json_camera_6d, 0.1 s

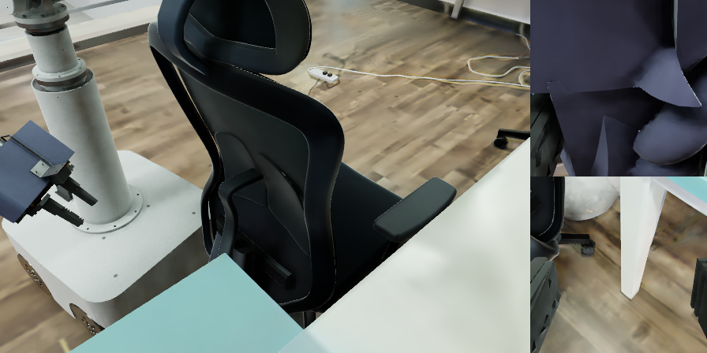R -301 54 681, 70 61 37, -15 63 -76, 41. L -58 -250 1462, 49 75 -43, -86 33 -39, 31. Camera 1353, 0 -77 -64
{"right": {"position": [-0.301, 0.054, 0.681], "rotation": [0.699, -0.481, -0.530, -0.146, 0.629, -0.763], "gripper": 0.041}, "left": {"position": [-0.058, -0.250, 1.462], "rotation": [0.152, -0.566, -0.810, -0.857, 0.332, -0.393], "gripper": 0.031}}

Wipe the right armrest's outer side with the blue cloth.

{"right": {"position": [-0.301, 0.054, 0.681], "rotation": [0.699, -0.481, -0.529, -0.146, 0.629, -0.764], "gripper": 0.041}, "left": {"position": [-0.056, -0.249, 1.460], "rotation": [0.149, -0.567, -0.810, -0.858, 0.332, -0.391], "gripper": 0.022}}
